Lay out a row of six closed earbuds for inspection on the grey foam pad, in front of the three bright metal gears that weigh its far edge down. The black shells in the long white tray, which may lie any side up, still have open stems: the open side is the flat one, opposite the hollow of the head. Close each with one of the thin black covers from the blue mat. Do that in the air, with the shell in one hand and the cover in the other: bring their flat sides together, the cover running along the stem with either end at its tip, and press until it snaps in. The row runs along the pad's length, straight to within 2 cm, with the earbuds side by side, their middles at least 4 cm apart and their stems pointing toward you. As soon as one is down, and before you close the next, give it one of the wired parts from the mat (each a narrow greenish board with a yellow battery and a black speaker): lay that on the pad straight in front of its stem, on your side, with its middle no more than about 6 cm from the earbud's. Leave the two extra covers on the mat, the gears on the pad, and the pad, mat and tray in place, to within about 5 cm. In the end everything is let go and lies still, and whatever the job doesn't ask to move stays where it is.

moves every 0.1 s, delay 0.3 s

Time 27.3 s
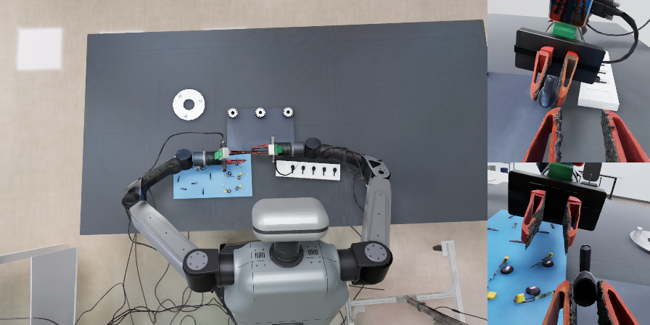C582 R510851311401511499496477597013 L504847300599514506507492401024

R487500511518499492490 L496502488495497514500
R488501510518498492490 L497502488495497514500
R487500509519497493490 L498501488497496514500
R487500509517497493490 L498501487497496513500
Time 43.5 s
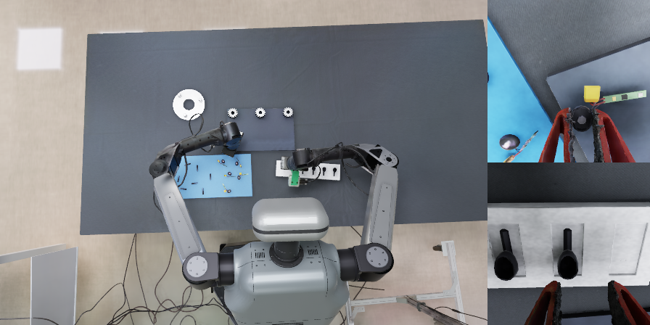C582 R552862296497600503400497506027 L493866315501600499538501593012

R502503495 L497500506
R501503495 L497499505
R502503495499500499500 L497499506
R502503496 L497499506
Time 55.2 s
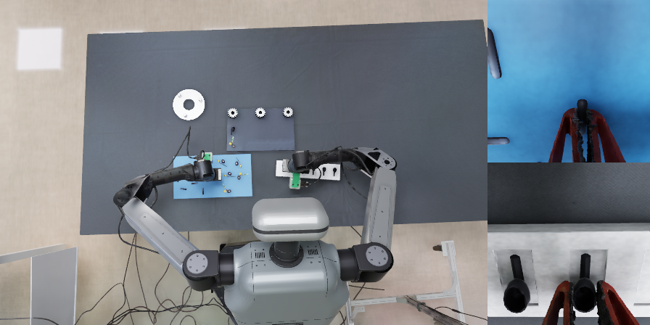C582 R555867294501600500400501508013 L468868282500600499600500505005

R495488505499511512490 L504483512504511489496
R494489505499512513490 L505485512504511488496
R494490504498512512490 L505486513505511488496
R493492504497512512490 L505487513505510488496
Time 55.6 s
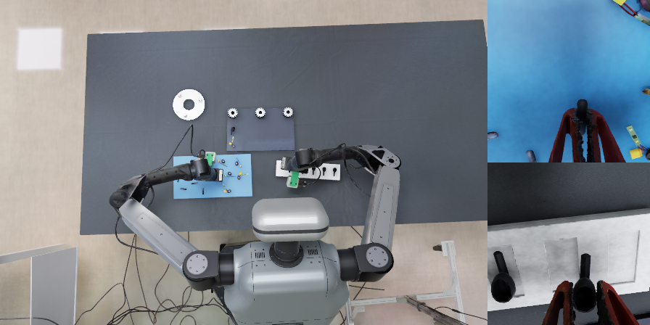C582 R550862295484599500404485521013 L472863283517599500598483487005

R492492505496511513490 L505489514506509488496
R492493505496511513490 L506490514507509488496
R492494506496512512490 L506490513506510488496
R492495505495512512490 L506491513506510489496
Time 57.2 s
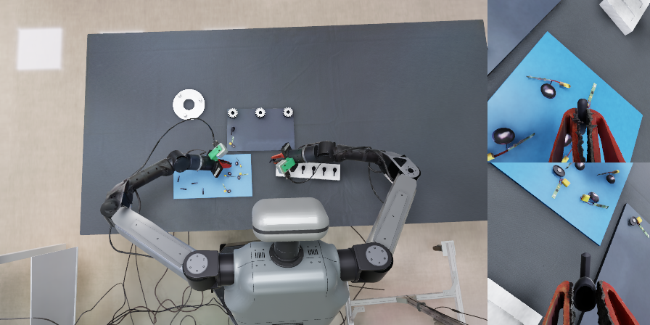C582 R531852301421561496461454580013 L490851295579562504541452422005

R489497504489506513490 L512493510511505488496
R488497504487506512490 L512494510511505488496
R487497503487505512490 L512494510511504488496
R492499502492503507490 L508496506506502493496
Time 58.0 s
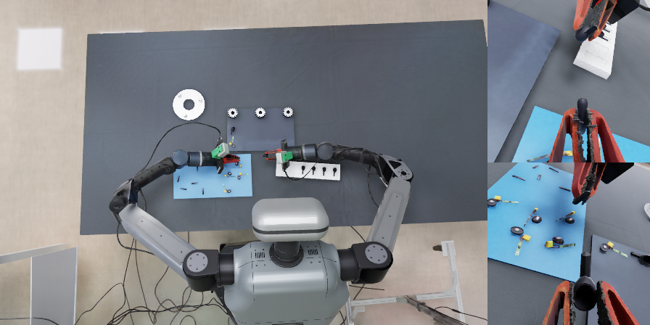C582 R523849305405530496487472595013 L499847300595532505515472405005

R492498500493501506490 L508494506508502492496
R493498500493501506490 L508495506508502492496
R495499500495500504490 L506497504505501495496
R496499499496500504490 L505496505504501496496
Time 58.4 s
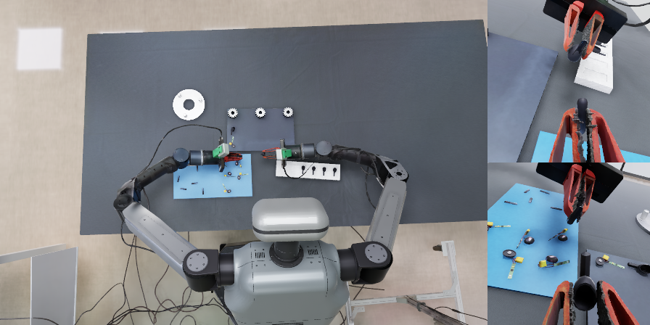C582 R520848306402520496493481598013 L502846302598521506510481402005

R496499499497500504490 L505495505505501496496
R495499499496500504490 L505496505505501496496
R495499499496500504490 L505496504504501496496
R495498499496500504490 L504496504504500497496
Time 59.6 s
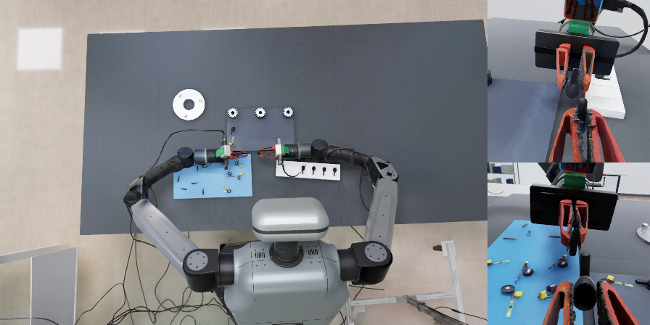C582 R517848307400505496496495600013 L506844304600506505506495400005

R497498498497499502490 L502497503503500498496
R497498499 L503497503
R496499499499500502490 L503497504502500499496
R496499499 L503496503
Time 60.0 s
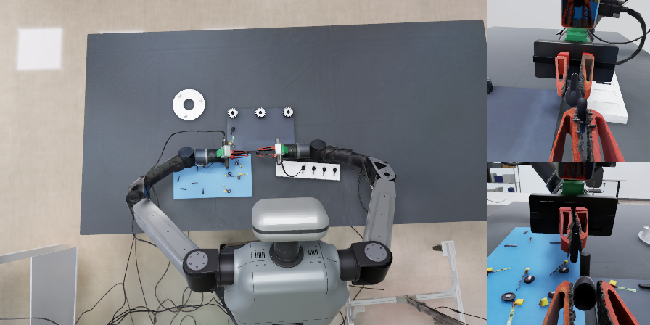C582 R516847307400502496496498600013 L507844304600502505505498400005

R496499498 L503496503
R496498499 L503496503
R497498500 L502496503
R497498500 L503496503
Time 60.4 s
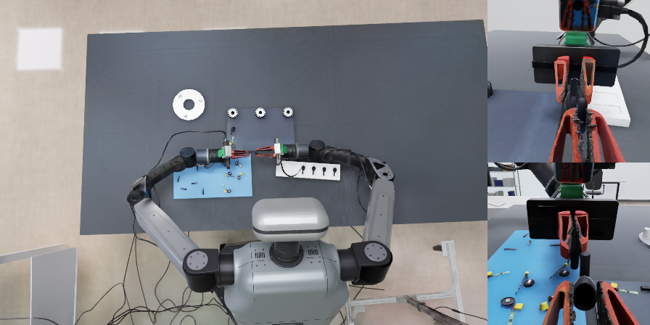C582 R515847307400501496496499600013 L508844304600502505505499400005

R496499500 L504496503
R497498500 L503496503
R498498499 L502496503
R499498500 L500496503
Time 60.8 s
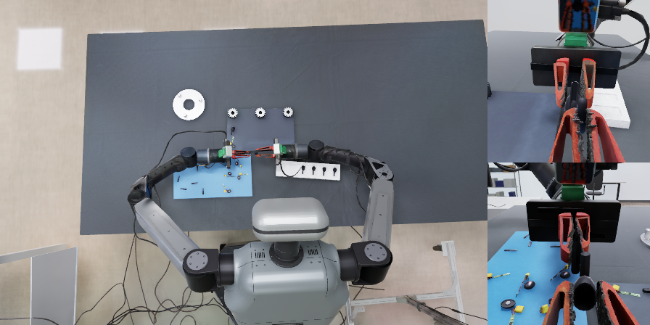C582 R514847307400501496496499600013 L509844304600501505505499400005

R499498500 L500496503
R499498500 L500496504
R499498500 L500496503
L500497503
L500497503
L500497502
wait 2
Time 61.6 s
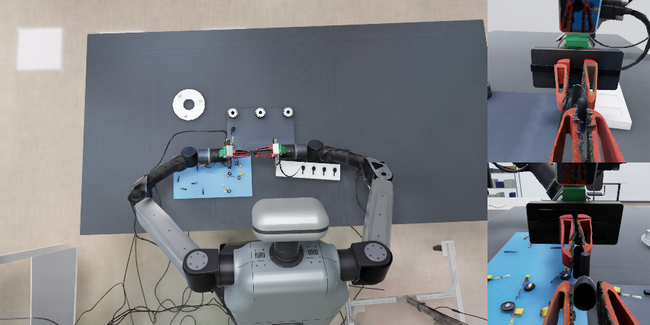C582 R513847307400501496496499600013 L510844305600501505505499400005

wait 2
R499500499 L501500501
R498500499 L502501501
R497500500 L503500500
R497500500 L504500500
R496500500 L504500500
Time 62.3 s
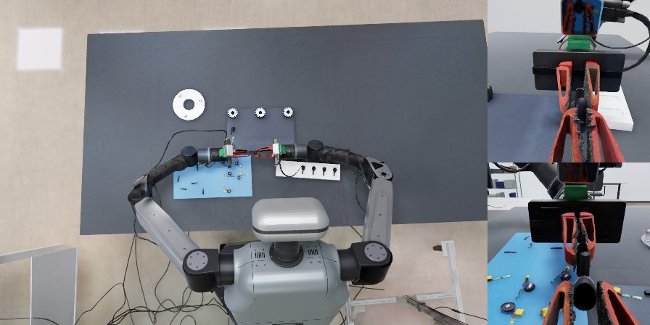C582 R513847306400500495495499600013 L510843305600501505505500400005

R496500500 L505501500
R495500500 L506500500
R495500499 L506500499
R496500499 L504500499
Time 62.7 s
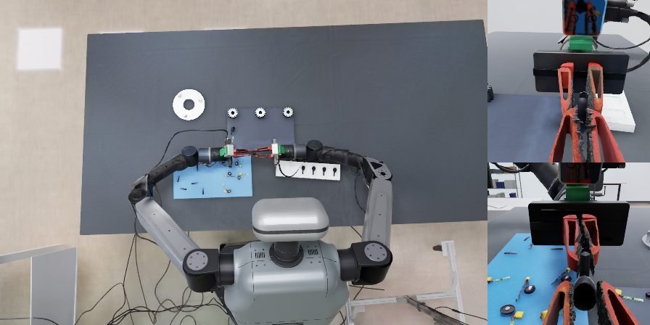C582 R512847307400501496496499600013 L510843305600502505505500400005

R497499499 L503500499
R496499498 L503500499
R497499498 L503500499
R497499498 L503500499
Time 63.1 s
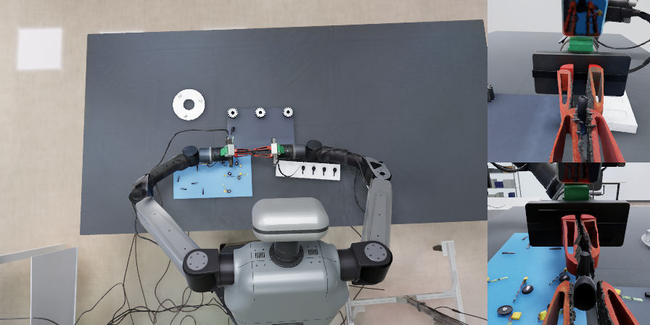C582 R512848307400501496496500600013 L511844306600502506506500400005

R497499498 L503500499
R497499499 L503500499
R498499499 L503500499
R498499499 L503499498
R498499498 L503499499
R498499498 L502499499
R498499499 L502499499
R498499499 L502500499
R498499499 L502500499
R498499499 L502499499
R498499499 L502499499
R499499499 L502499499
R500499499 L501499499500501499521
R501499499 L500499499500501499521
L499500499500500500514
R509504504 L490503503
R511505506 L485505504500497502500
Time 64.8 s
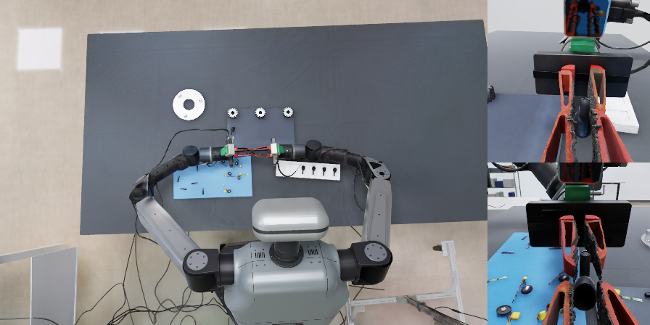C582 R509846305400499494494499600013 L515842305600499503503500400023

R512505507 L485505505500497502500
R510504506 L485505505500497503500
R506503504 L488504504500498502500
R503502502 L492503503
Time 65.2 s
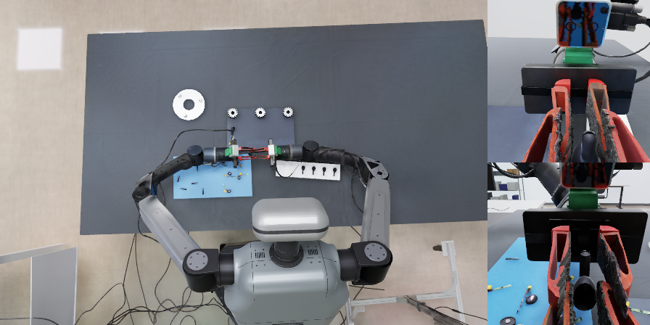C582 R510846305400500495495499600013 L515842305600499503503500400024

R502501501 L497501501
L498501500
hold
hold
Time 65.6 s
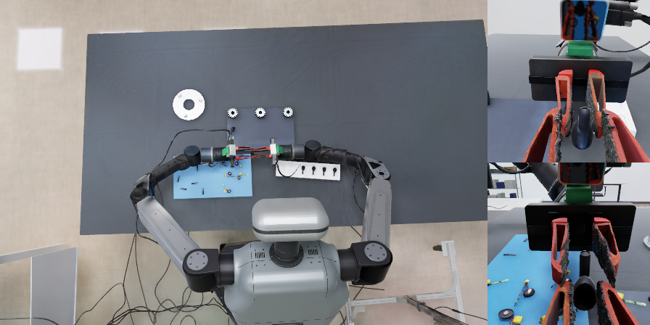C582 R511847306400500495495499600013 L513843305600501505505500400024

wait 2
R505500500 L495500500
R510500501 L490500500
R509502505502500498490 L486502498
R504503507505500497490 L486503496
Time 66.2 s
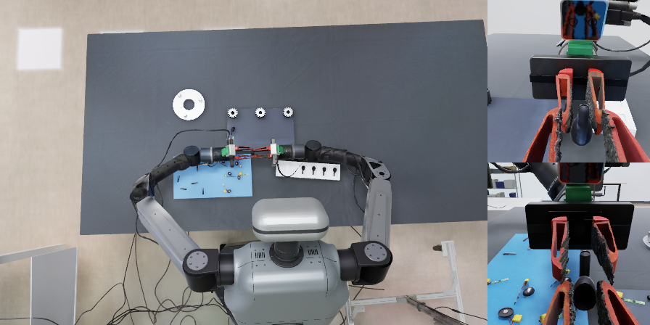C582 R511847306400501496496499600013 L512843305600500504504500400024

R498503510510499495490 L488505493500500506500
R496503512514499493490 L489505491499500511500
R494503513515499492490 L490502489499500512500
R493502510515498493490 L490500491500499512500
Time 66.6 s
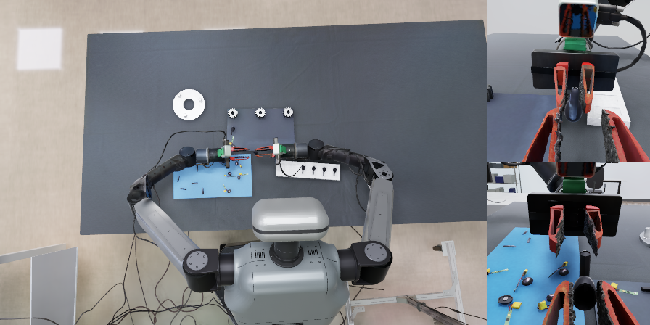C582 R514849308400505495495493600013 L507845304600504505505500400024

R493501510515498493490 L491501491501499512500
R493502511515498492490 L491501490501500512500
R492501510515497492490 L492501490500500512500
R491501510515496493490 L492500490500500512500
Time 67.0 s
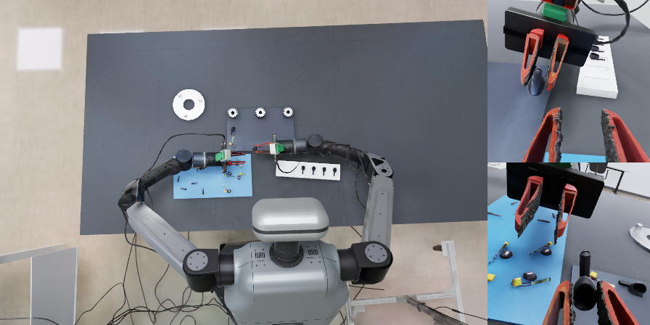C582 R513851313402517496491472596013 L503848299597522505506497400024

R491501510515495493490 L493500490501500512500
R492502510514496492490 L493500490501500512500
R493501511515496492490 L493500490501500512500
R492501510515495493490 L493500490501500512500
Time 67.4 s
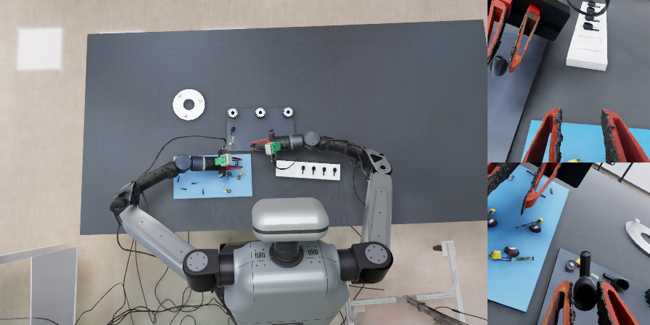C582 R511853316404529496482454587013 L500850294592540504507495400024

R492501510514494493490 L494500490501500512500
R492502510514493492490 L494501490501501512500
R492502511514493492490 L495501489501501512500
R492502510513493493490 L495500489501501512500
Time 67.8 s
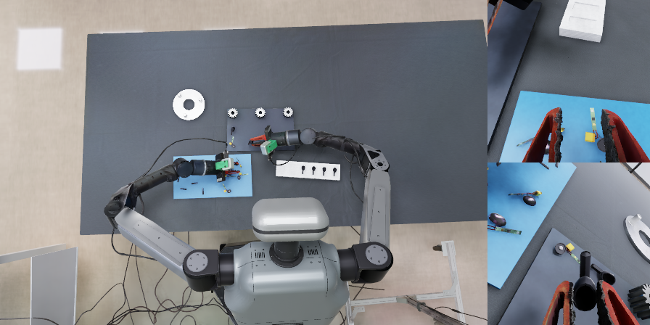C582 R509855320409540497471440575013 L497852290583556505510494401024

R492502510513493493490 L495500489501501511500
R492502510513493492490 L495500490501500511500
R491502510513492492490 L495501489501500512500
R491502510512491492490 L496501489501501512500
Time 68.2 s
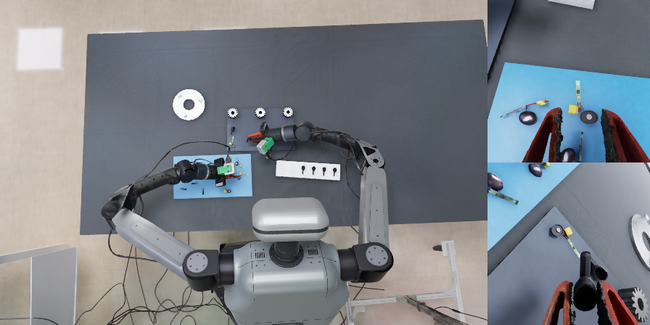C582 R508857324414551497458431559013 L494855285571570504511494401024

R491502510512491492490 L496501489500501511500
R491502510512491492490 L497500489500501511500
R492503509512491492490 L499500489500501512500
R492503509512490492490 L500501489500501511500
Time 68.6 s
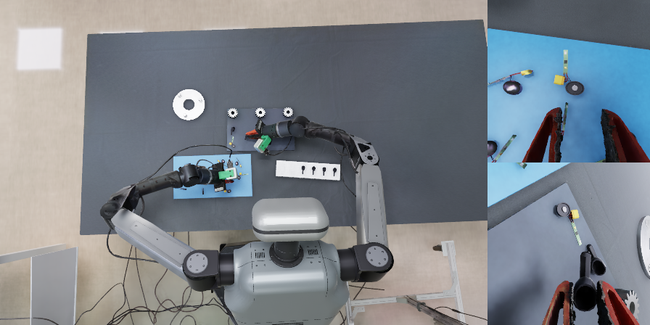C582 R506859329422562498442428539013 L489857280555584504515495401024

R493501505507494496490 L504499493501502505500
R494499504504497498490 L503499493501502505500
R496502504504496497490 L499501491500500509500
R497501504504497497490 L502500492500501506500
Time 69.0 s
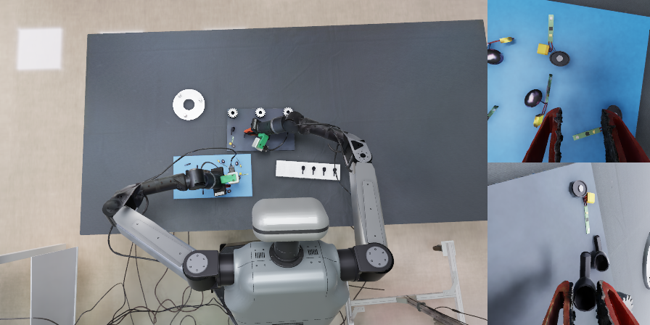C582 R504861331427569498433430524013 L488858276544590503515496401024

R496499502503498498490 L504500493500502505500
R496499501502497498490 L501502493500501507500
R497500501502497499490 L503501492500501506500
R497499502 L505500493500502503500
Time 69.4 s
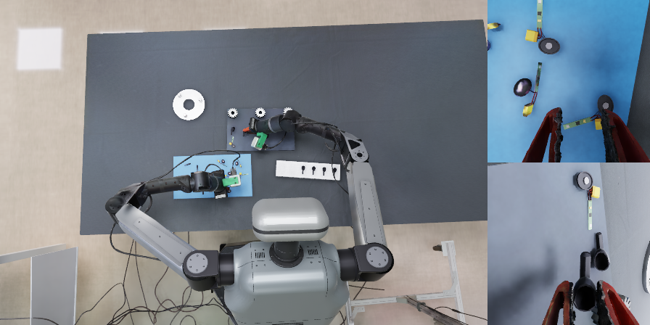C582 R504862333430571499430431518013 L485860274533594503517497402024

R497500502502499499490 L504501494500502503500
R497501502503498498490 L502502494500501504500
R497501502503496497490 L504501494500501503500
R497500503503496497490 L504501494500501502500
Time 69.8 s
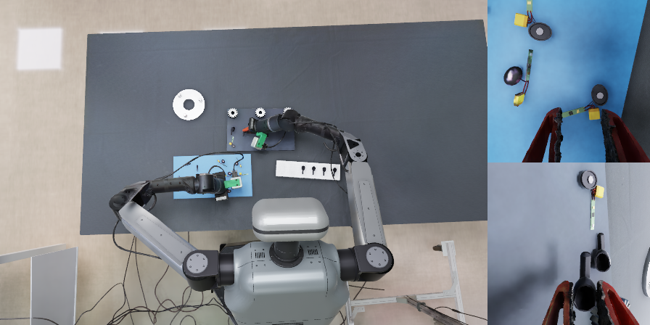C582 R503862333431572499429432515013 L484860272525597503518498402024

R496500503503497498490 L503501495500501502500
R496500502504497498490 L503501495500501502500
R497502502503497497490 L504501495500501502500
R497501502503497497490 L504501495499501502500
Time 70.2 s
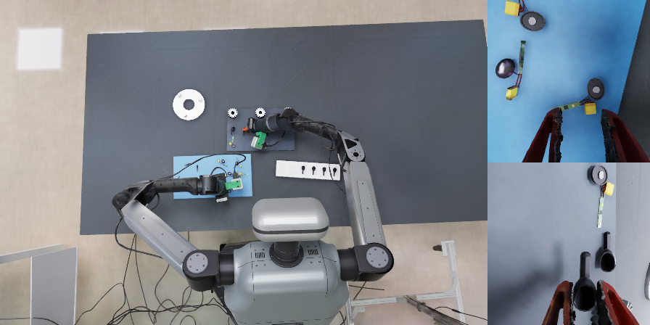C582 R503863334434575499425434508013 L484862270519598502518499402024

R496501503503496498490 L504501495499501502500
R497501502503496498490 L503501496500501503500
R498500502 L504501496
R497499501502498499490 L505500497
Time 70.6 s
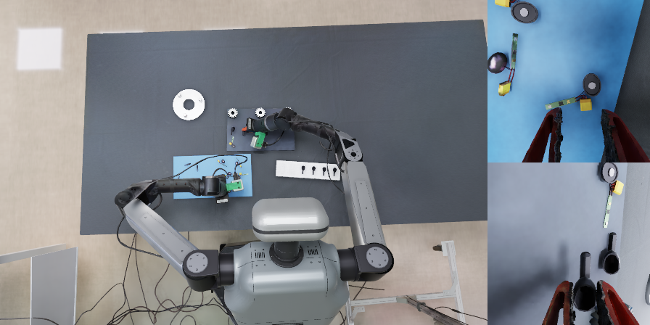C582 R503865334436577499423436502013 L483862270515599502519499402024

R498500502503498498490 L503501497500501501500
R498501502502498498490 L502501497
R498501501 L504501496500501501500
R497500501 L503501496500500502500
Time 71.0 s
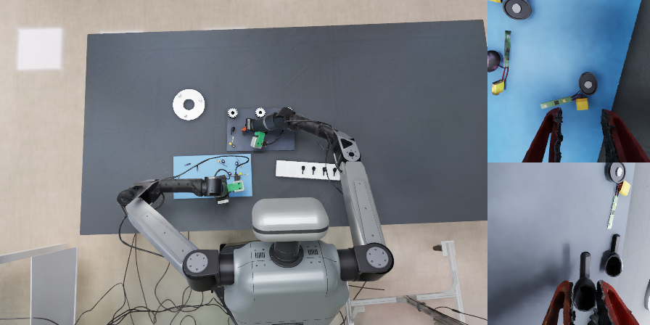C582 R503865335438578499422438499013 L483863269512599502519500402024

R498500500 L505501497
R498501500 L505501497500502501500
R498502500 L503502498500501502500
R498502500 L504502498
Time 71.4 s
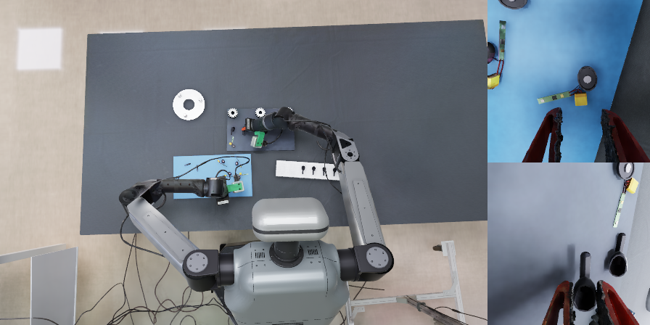C582 R502866335438579499421438498013 L483864268509600502519500402024

R497502499 L505502499
R497502499 L504502499
R498502499 L503502499
R498502498 L503501499
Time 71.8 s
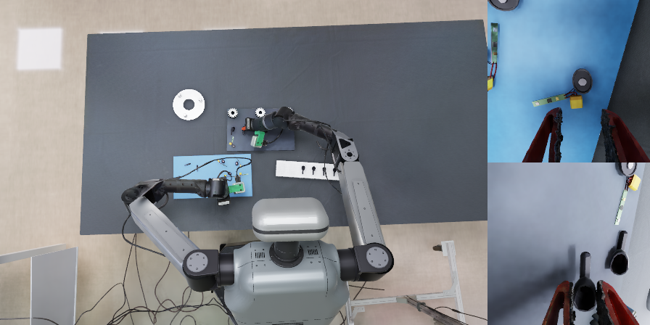C582 R502866336439579499421439498013 L483864267507600501519500402024

R498502498 L502500500
R498502498 L503500500
R498502498 L503500500
R499501499 L503500500
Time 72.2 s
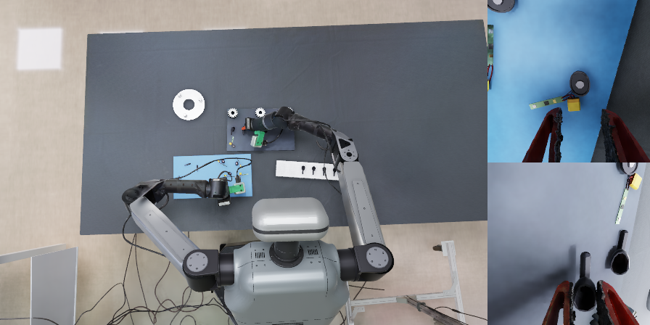C582 R502867336439579499421439497013 L483865267507600501519500402024

L502500500
hold
hold
R500500500500500500516 L502501500
R500500500500500500516 L503501501500501501500
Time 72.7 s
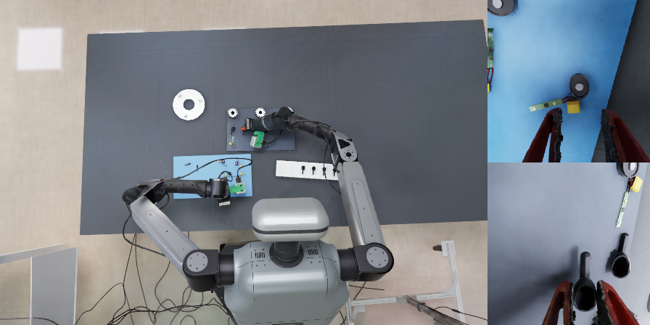C582 R502867335439579499421439498013 L484865267508600501518500402024

R500499500500500500511 L504501501
R502500500 L504501501
R504499500 L503501501500501500500
R504498499 L503502501500502501500
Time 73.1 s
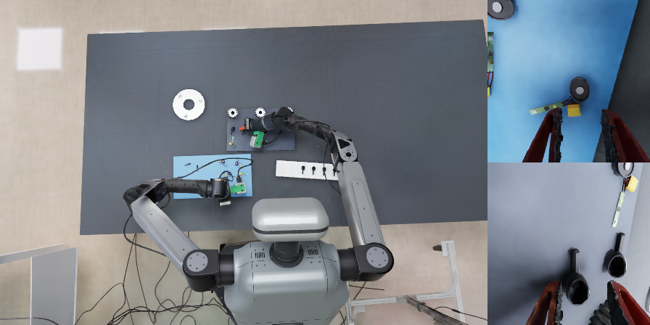C582 R501866335438579499422438498027 L485865267507600502518500402024

R507496500 L503502500
R509495501 L504501500
R509494502 L502501500
R508493502 L501501501
